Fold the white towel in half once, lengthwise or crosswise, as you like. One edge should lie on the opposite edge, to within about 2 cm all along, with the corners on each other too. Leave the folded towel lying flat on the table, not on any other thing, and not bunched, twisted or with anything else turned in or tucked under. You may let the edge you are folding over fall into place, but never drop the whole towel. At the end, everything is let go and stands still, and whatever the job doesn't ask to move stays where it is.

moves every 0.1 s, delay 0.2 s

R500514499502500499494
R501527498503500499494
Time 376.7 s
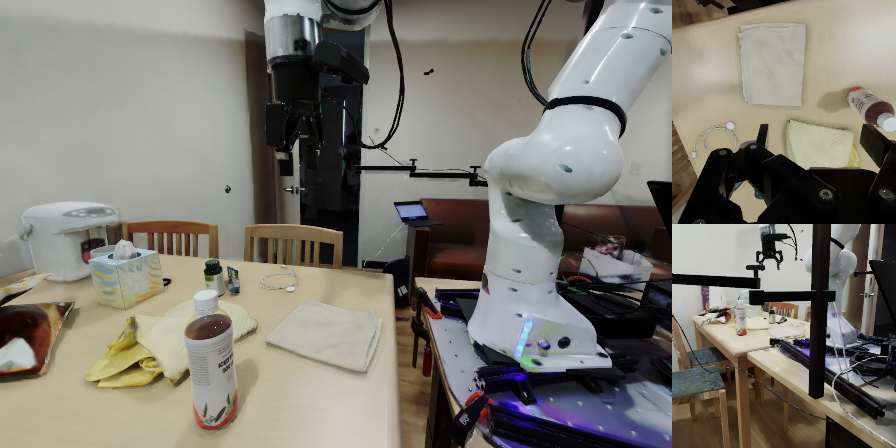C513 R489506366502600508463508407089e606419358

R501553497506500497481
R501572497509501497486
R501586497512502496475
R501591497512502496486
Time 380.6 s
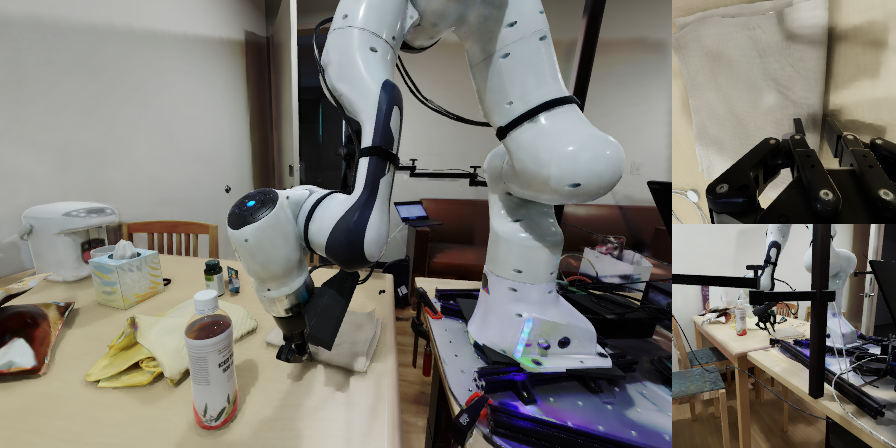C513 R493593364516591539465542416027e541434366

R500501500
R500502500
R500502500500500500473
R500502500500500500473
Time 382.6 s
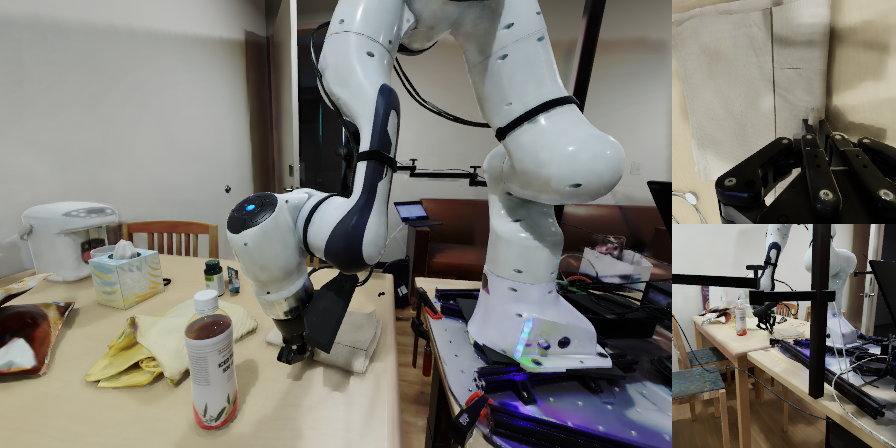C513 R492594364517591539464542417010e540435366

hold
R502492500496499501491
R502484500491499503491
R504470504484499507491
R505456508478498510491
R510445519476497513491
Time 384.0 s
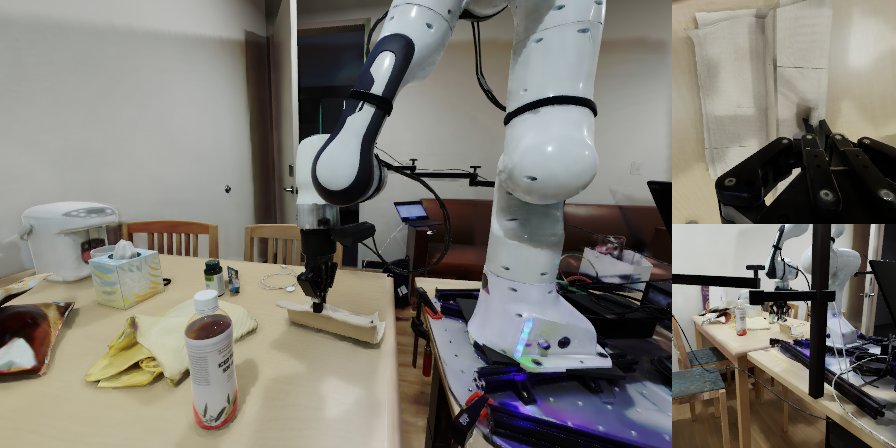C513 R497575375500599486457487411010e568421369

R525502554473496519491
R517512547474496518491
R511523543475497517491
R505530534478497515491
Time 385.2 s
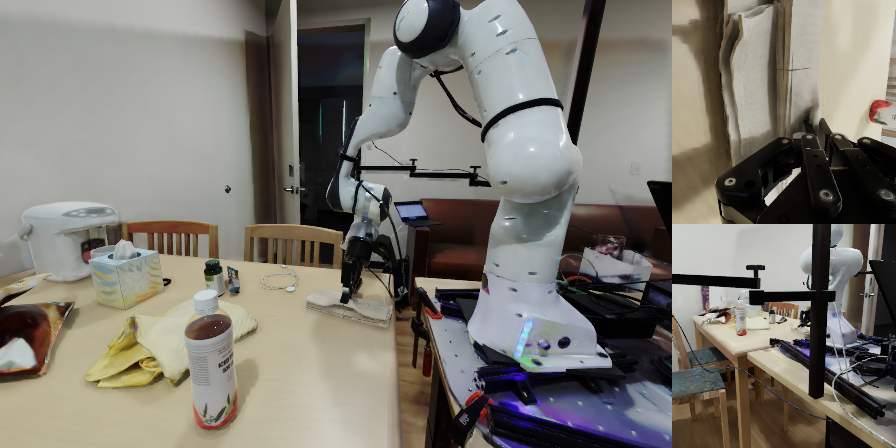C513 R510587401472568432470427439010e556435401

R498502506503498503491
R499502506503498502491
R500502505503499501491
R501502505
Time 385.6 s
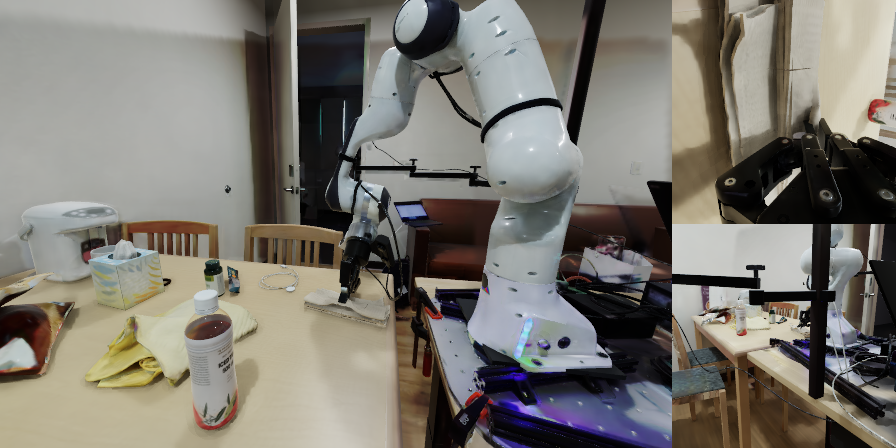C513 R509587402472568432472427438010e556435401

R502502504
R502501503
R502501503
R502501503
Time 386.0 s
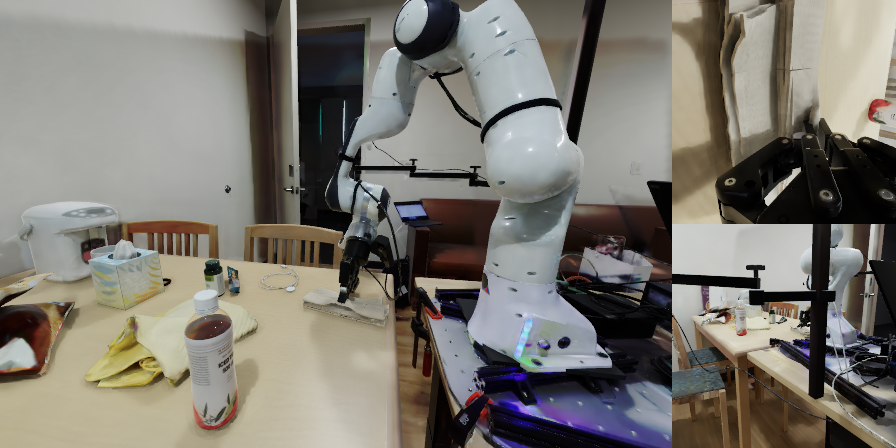C513 R509587402472569433473427437010e556435401

R502501503
R502501503
R502501502
R503501502
R503501502
R503501502
R502494501
R501487499
R500475497
R500464495
R501457492
R503452488
R505454485
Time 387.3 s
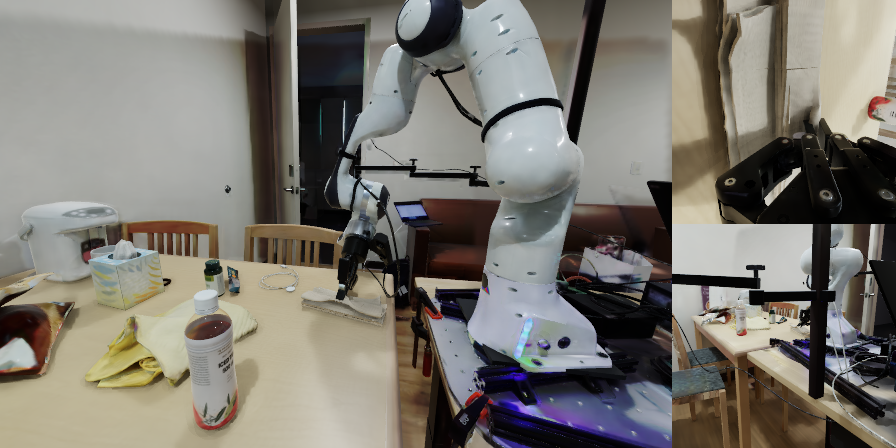C513 R507584404471570435474429435010e558433399

R507458483497500498491
R508467483496500498491
R508474483496500498491
R509480483496500497491
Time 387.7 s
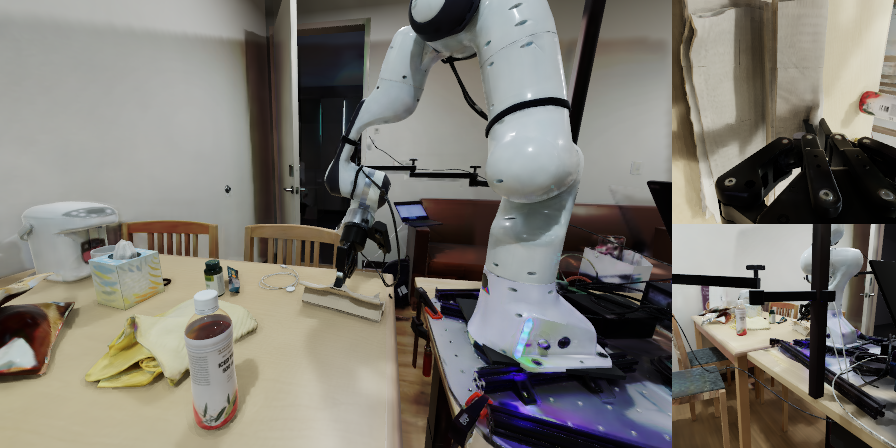C513 R506577405471571436474430434010e562430395

R509482484496500497491
R508482485496500497491
R508482485496500497491
R506484489497500498491
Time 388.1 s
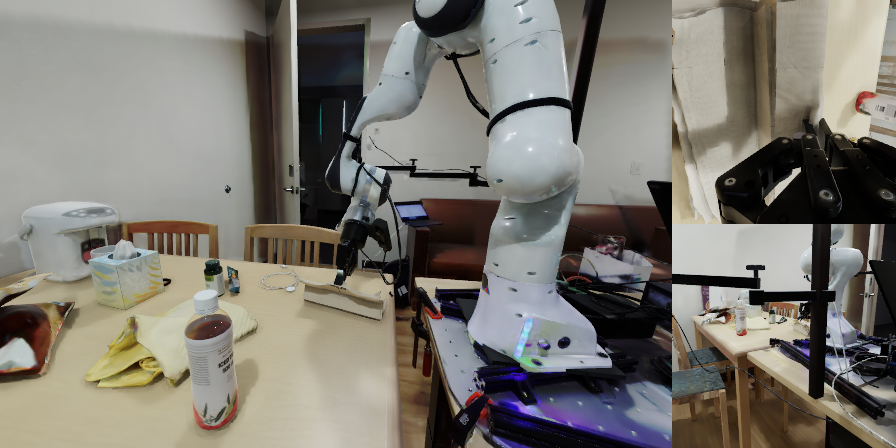C513 R507576403471571435474429434010e563428393

R504487493
R502491497
R501496500
hold
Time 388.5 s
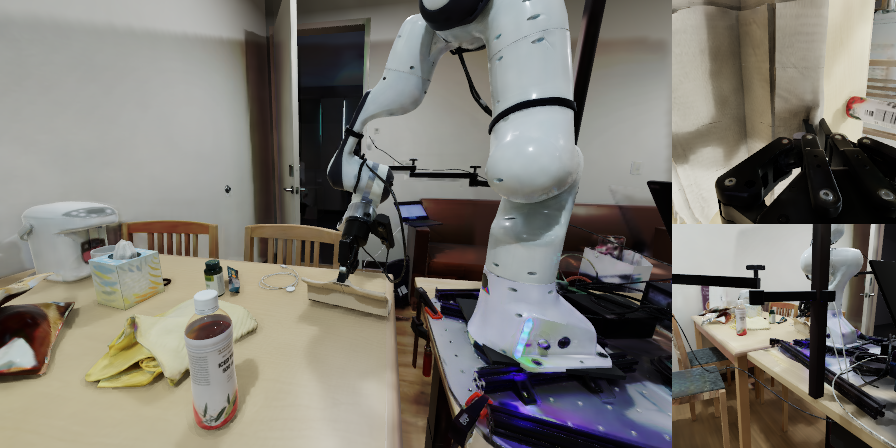C513 R508572400473569433473428436010e565427391

R499502501
R499503501
R499503501
R499503501
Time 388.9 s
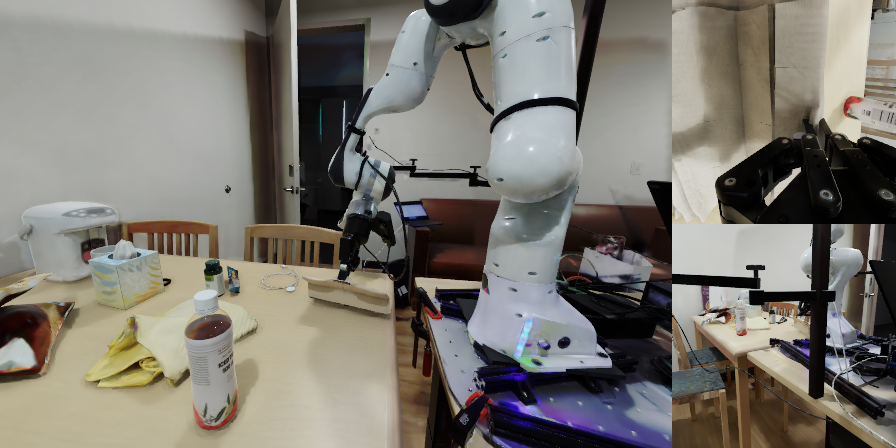C513 R509571400472569434473428436010e566426390

R499503501
R499503501
R499503501
R498503501
R498502502
R498501502
R497500503
R498500502
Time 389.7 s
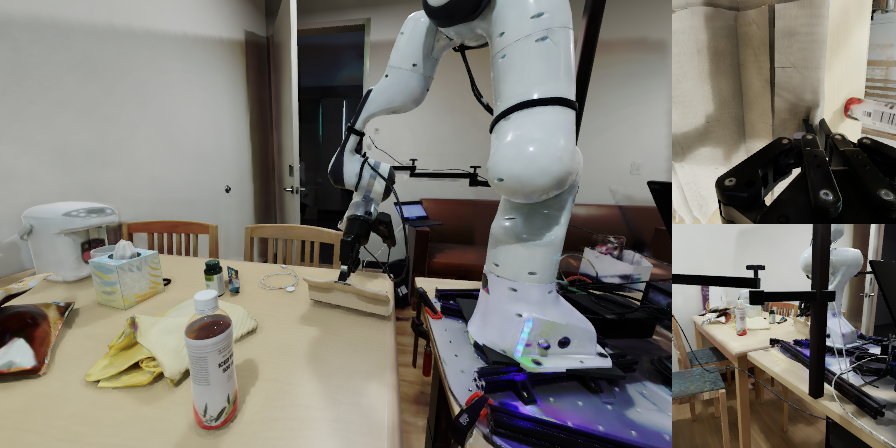C513 R509572400473569433472428437010e566426391

R498500501
hold
hold
hold
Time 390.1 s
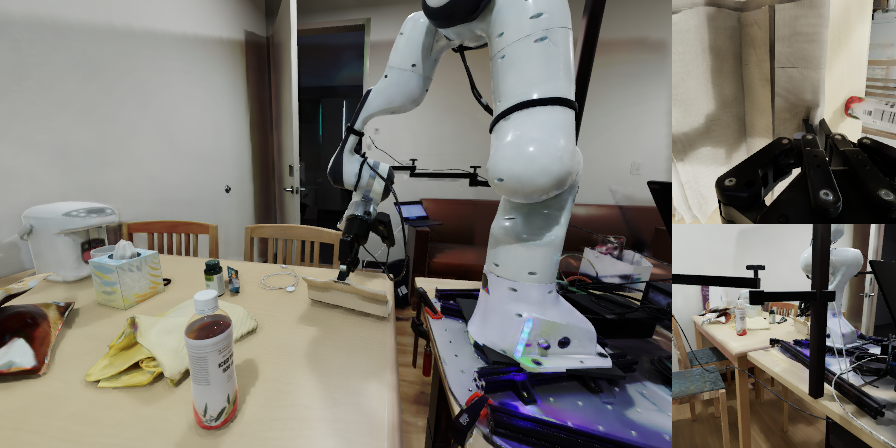C513 R508572401473569433472428436010e565426391

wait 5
R498500495506500498491
R496500490511500496491
R493501483521500492491
R492499475528502488491
R493497469532502486491
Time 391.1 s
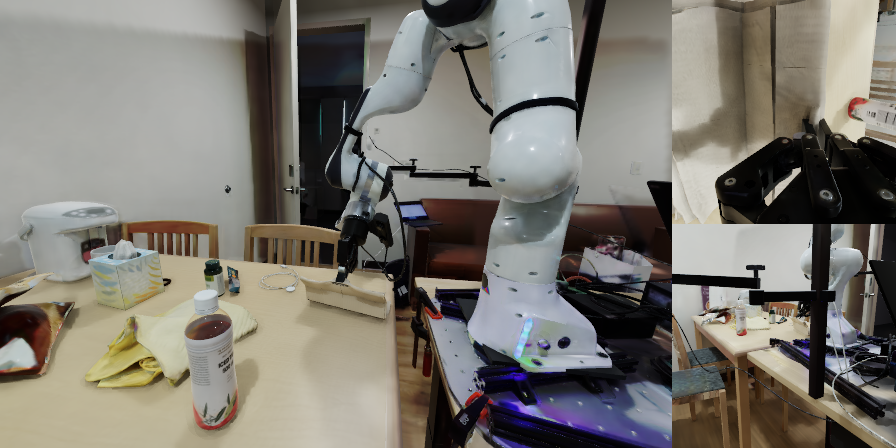C513 R506573400475574438472433431010e566425387

R495494468535503486491
R499494471536503487491
R500495475537503487491
R500497477537503488491
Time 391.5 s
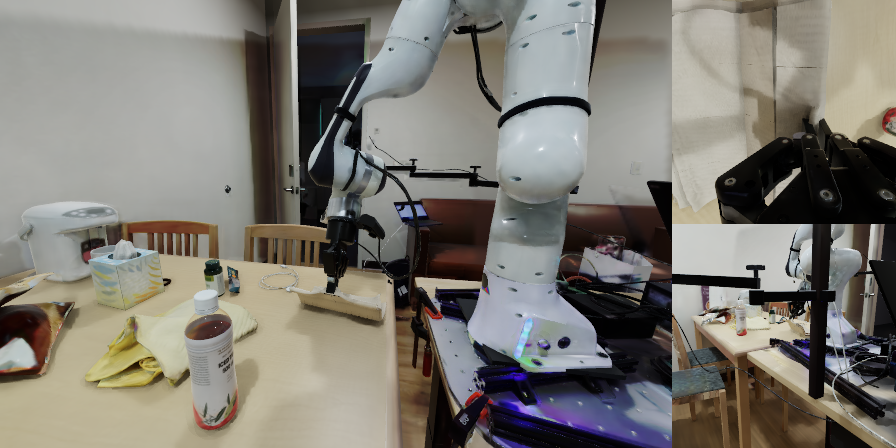C513 R501575390489593464466463414010e568422376

R498499479537504488491
R495500478538504489491
R492501475541504488491
R489502473541504489491e475507494
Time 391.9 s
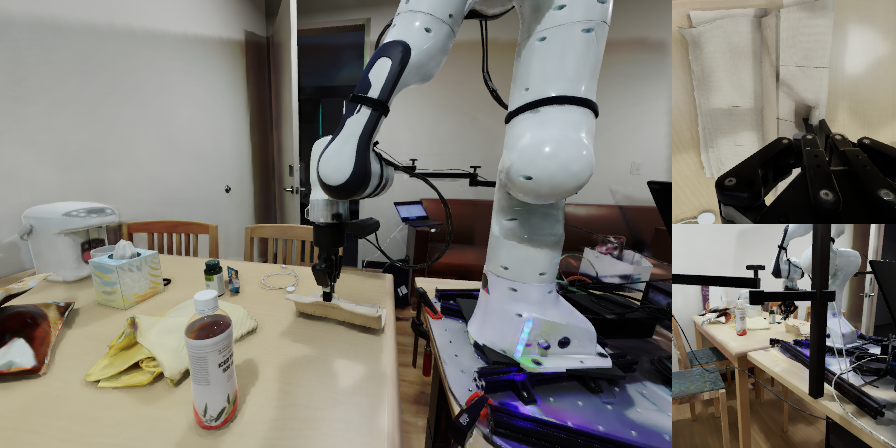C513 R501575383503600493465495407010e569421369

R487502472542504488491e464511495
R483501476538504490491e459514497
R480500481534503493491e457516498
R481501487522503497491
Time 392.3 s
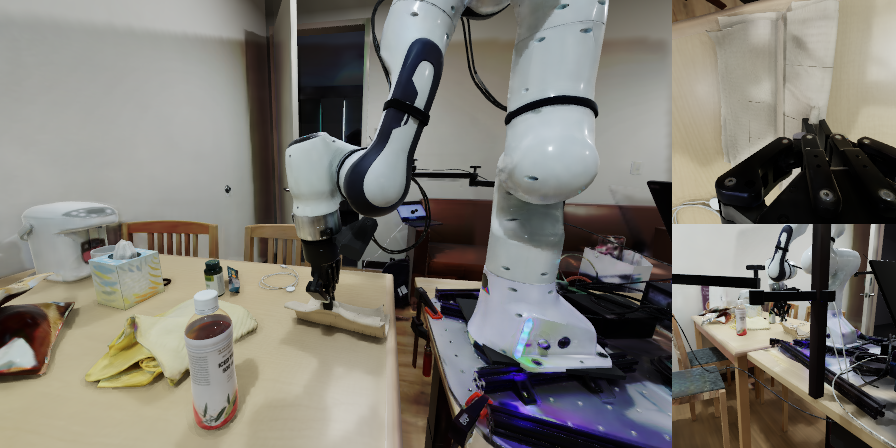C513 R501575376515596524467528410010e566422367

R487503495511504499491
R494503503505504500491
R497501506503503500491
R499500505502502500491
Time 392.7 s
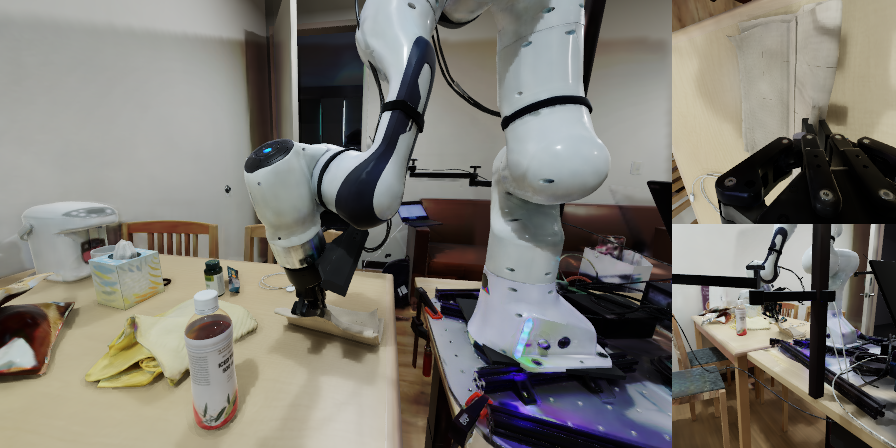C513 R497576372517590540467544416010e559424366

R500499504
R500500503
hold
hold
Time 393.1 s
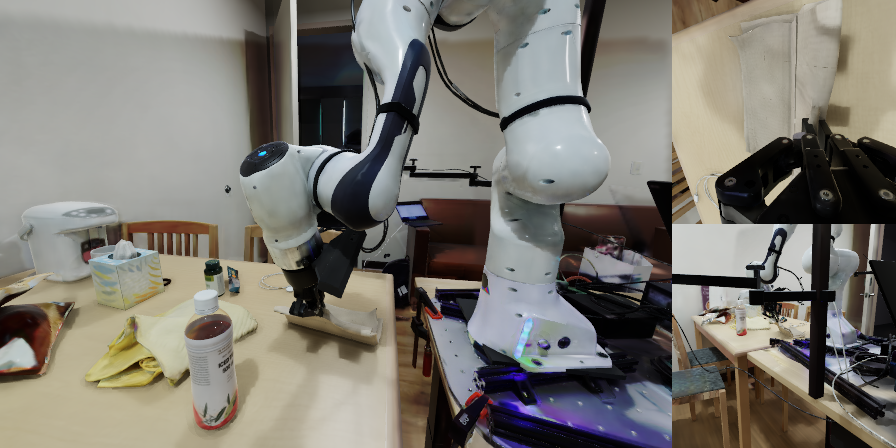C513 R497576373518589541466545417010e557425367

hold
hold
hold
hold
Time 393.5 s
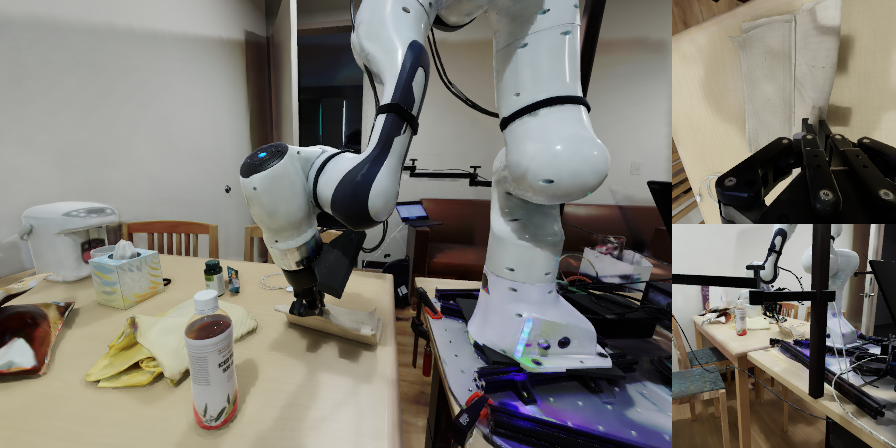C513 R497576373518589542465545418010e557425367

hold
hold
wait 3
R501497503
R503495506499500501491
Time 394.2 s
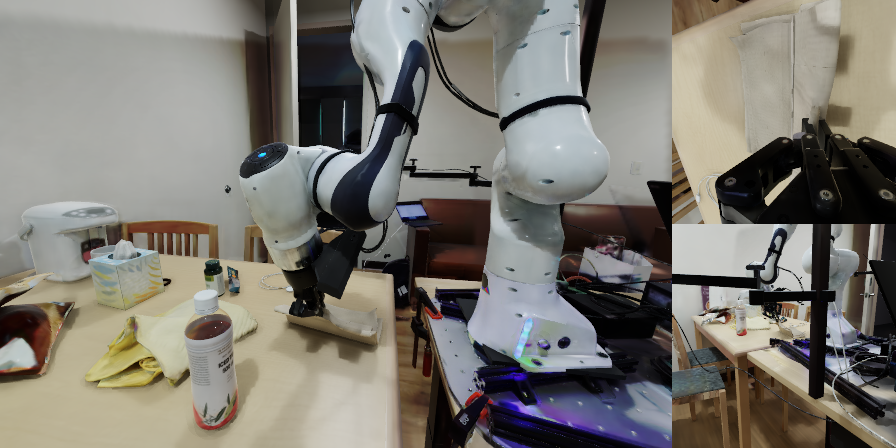C513 R497576373518589542466545418010e557425367

R505492512
R507489516500500500491
R510488519
R513487521
R515488522496497502491
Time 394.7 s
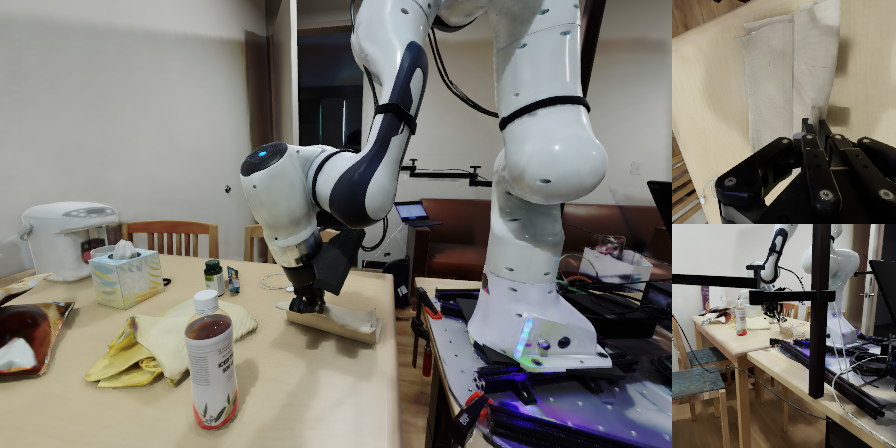C513 R497575376519589542464546419010e558425368

R516490523491497504491
R516493522481497509491
R516495522473498512491
R516496523465498517491
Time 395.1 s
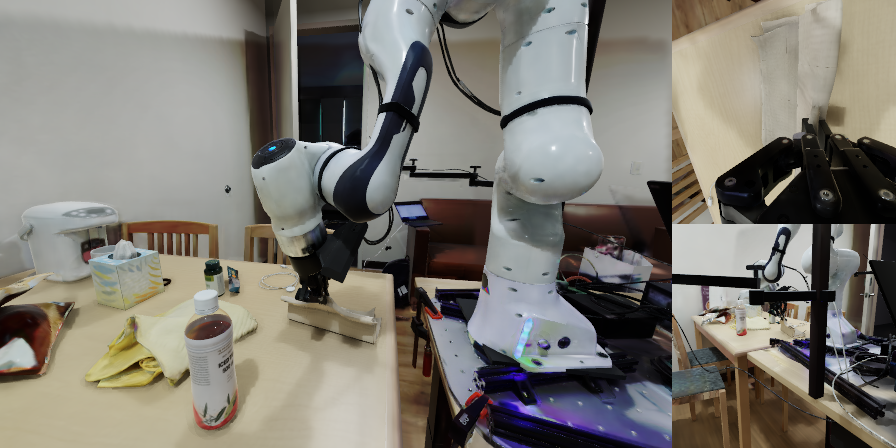C513 R499574383518592536463540416010e563423368

R515496524461498521491
R513498523457498525491
R512500524452499528491
R510503527447499532491e494505531
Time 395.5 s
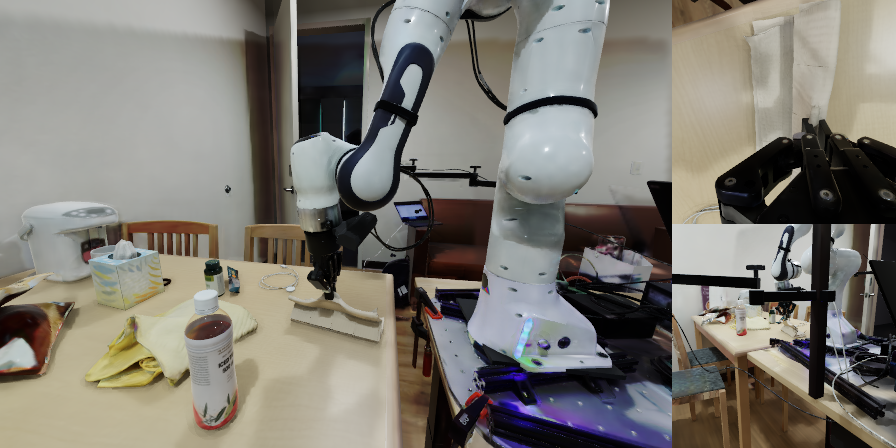C513 R503575387509600503459506409010e569421370

R509506530442500536491e480514551
R508511530439501537491e467524569
R501513531437502540491e455537588
R492516534443504540491e450546595
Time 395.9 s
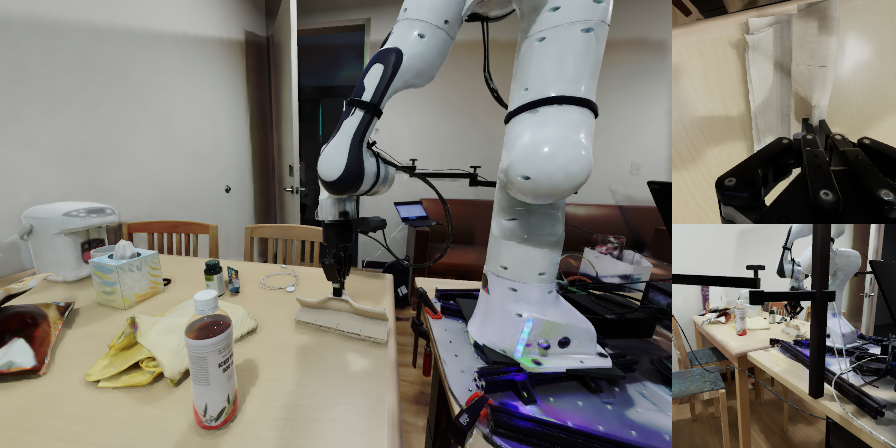C513 R508576390502597476459478411010e570421373

R486520538451506538491e449553597
R485525541467506530491e455552584
R490532539483505519491
R493532526496501509491
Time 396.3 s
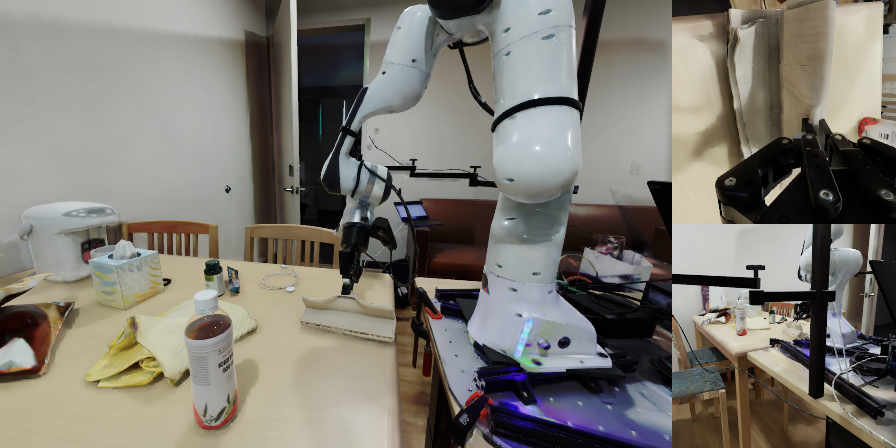C513 R511577393479571432468430436010e563427389

R491524514503499504491
R491514510507499502491
R493509510509500501491
R496507511509501501491
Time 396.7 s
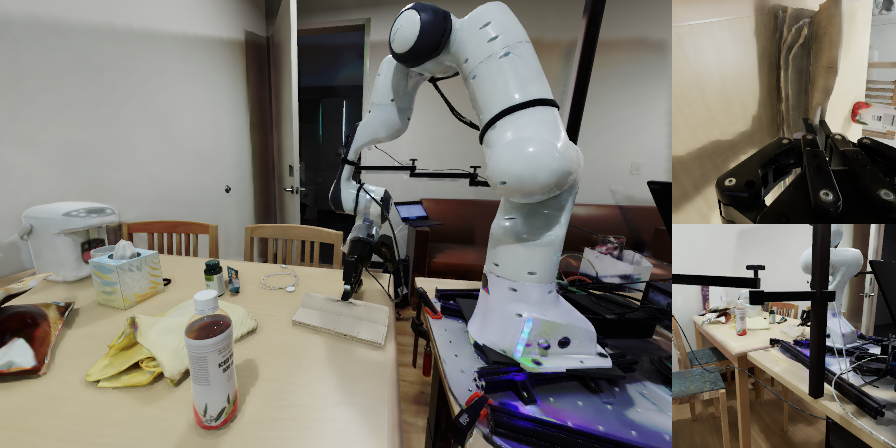C513 R511586400472560426474420445010e555438404

R498506510507502501491
R499504509506502501491
R499503509506502501491
R500504509506502501491
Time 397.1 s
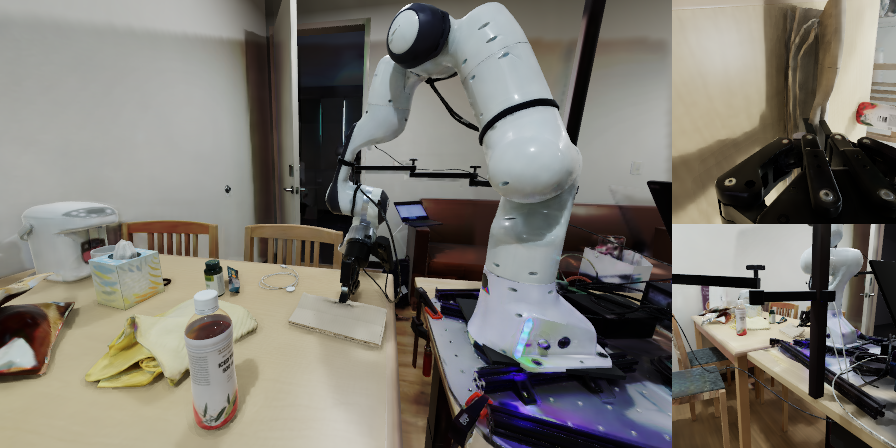C513 R509587401472562427474422443010e554438404

R500504509506502501491
R500502507505501501491
R502500504503501501491
R503499501
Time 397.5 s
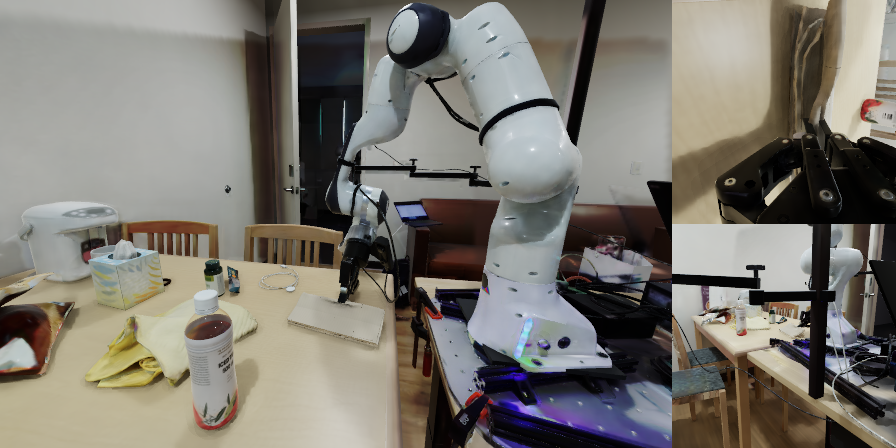C513 R509588403471565429474424441010e553438403

R503498499
R503497499
R502497499
R501498499
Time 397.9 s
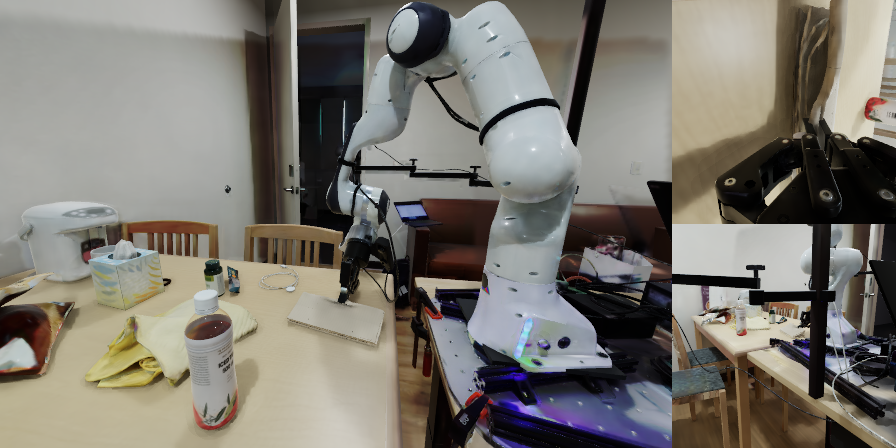C513 R509588403470565430474424440010e553438403

hold
hold
hold
hold
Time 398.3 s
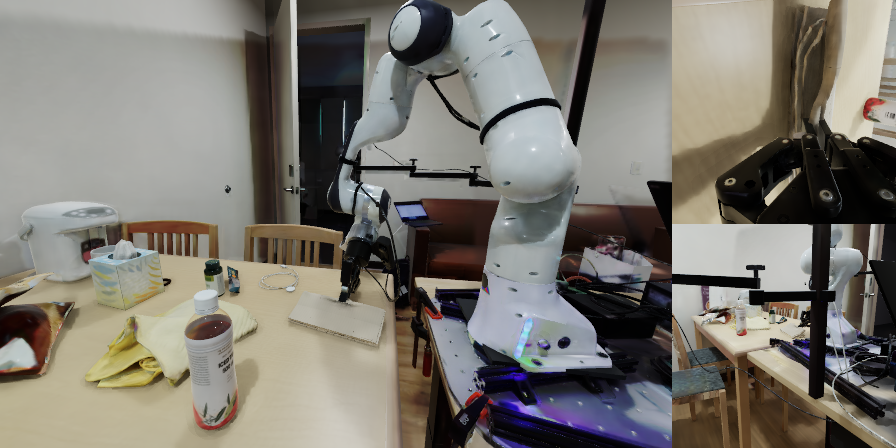C513 R509587403470566431474424440010e554437402

R499501500500499500518
R499501500500499500518
R500501500500499500517
R500501500500500500507
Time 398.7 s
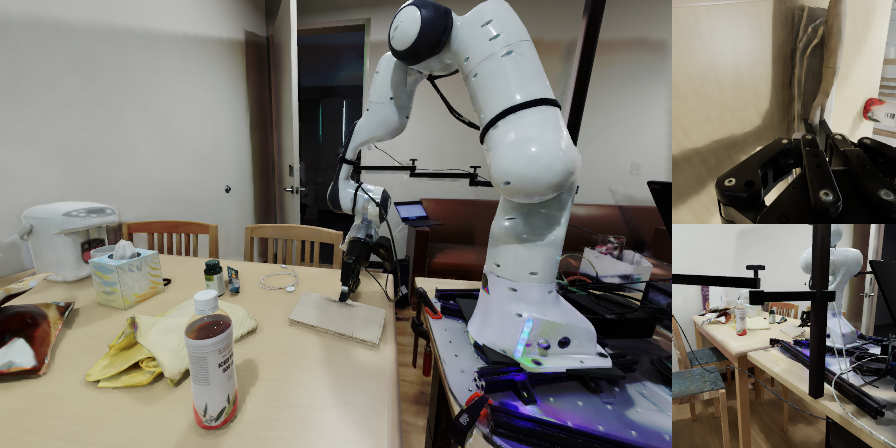C513 R509587403470566431474424440015e554437402

hold
hold
hold
hold
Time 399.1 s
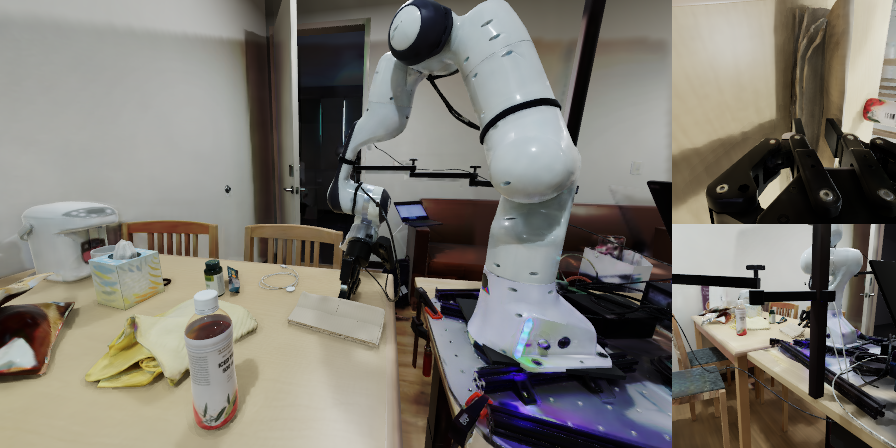C513 R509587403470566431474424440027e554437402

hold
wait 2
R503497508
R506493515
R509479523506500497507
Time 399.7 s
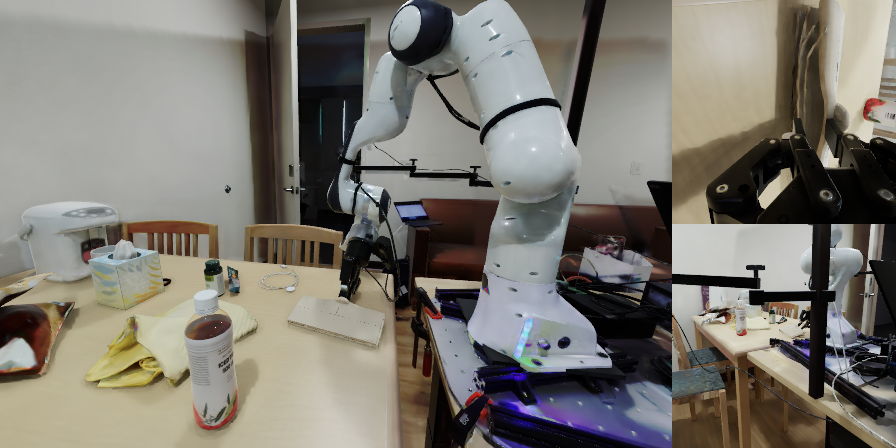C513 R509587403470566431474425440027e554437402

R511464529512499494507
R509445526517500492509
R507431518520501490500
R506426506521501490505
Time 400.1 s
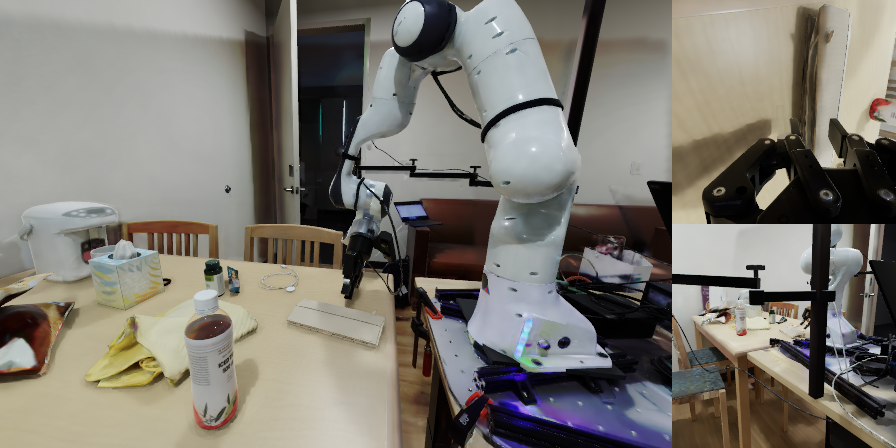C513 R512583411473572436473431433035e559432397

R506428498521502490500
R507449494515502493500
R508470493509503496500
R509488494504503497500
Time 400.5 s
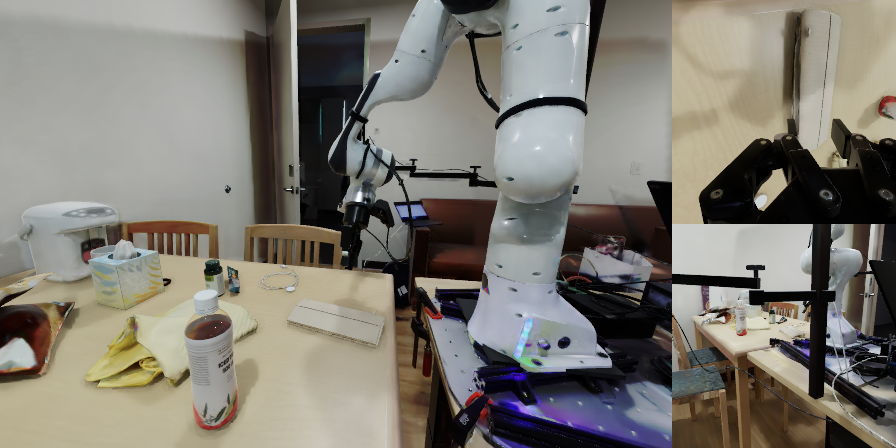C513 R511564415481586452469448420040e572422383

R509499497501503497500
R506502499500502497500
R504501501500502497500
R503500502
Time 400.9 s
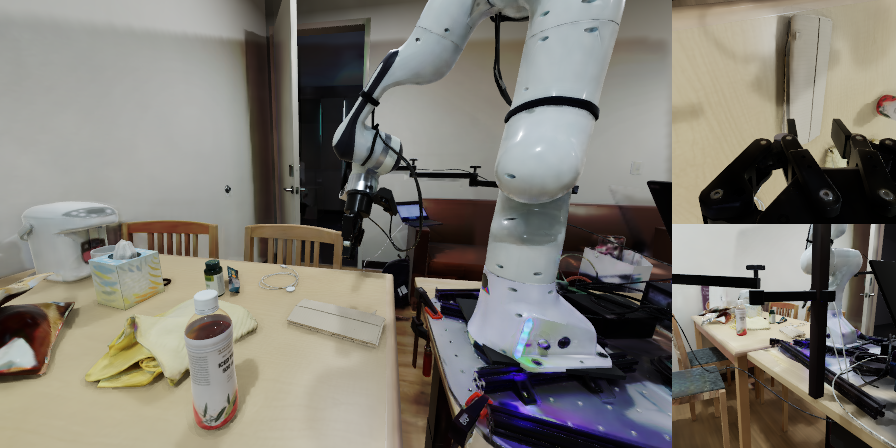C513 R513561413480587455468451419040e579419377

R502499502
R501499501
hold
hold
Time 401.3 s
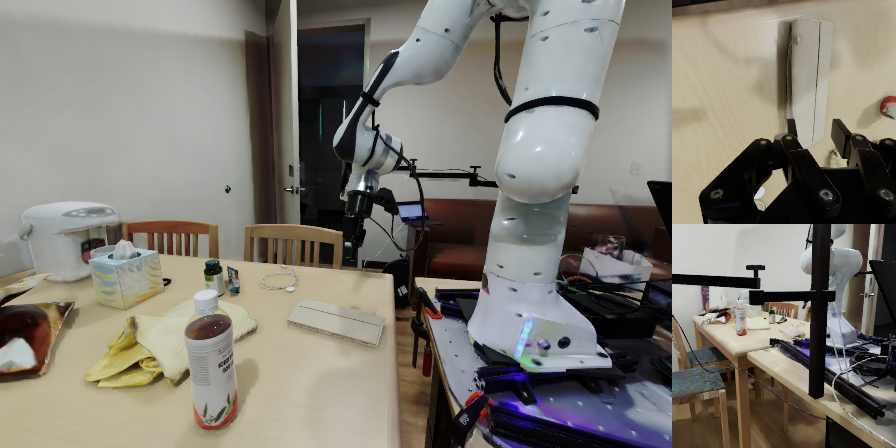C513 R514561413481587455466451420040e579419377

hold
hold
hold
hold
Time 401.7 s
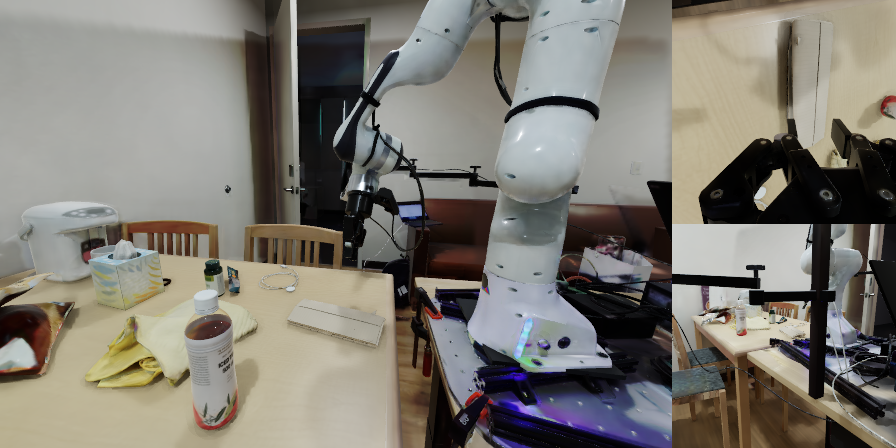C513 R514561413481587455465451420040e579419377

hold
hold
hold
hold
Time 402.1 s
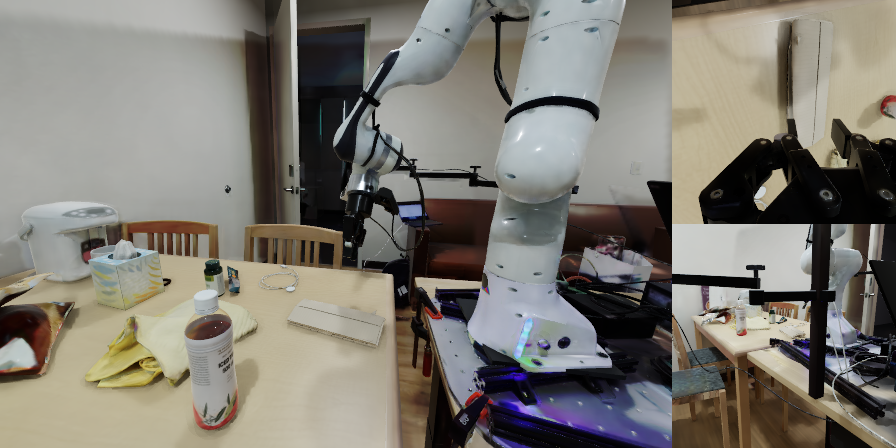C513 R514561413481587455466452420040e580419377

hold
hold
hold
hold
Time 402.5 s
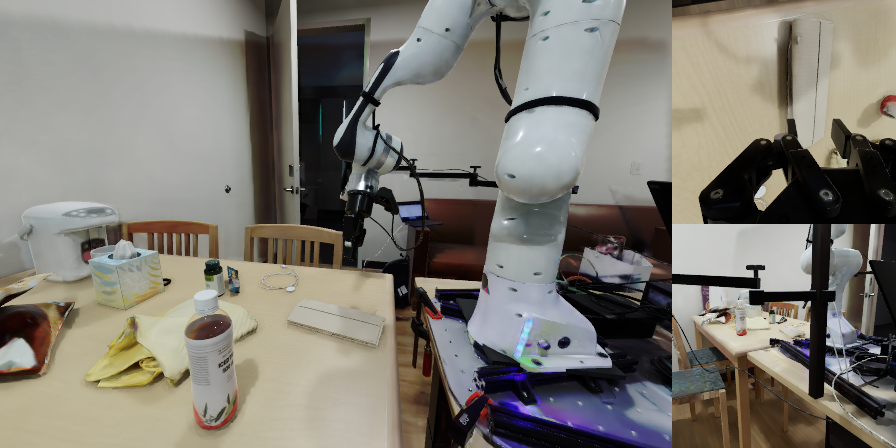C513 R514561413481587455466452420040e580419377

done
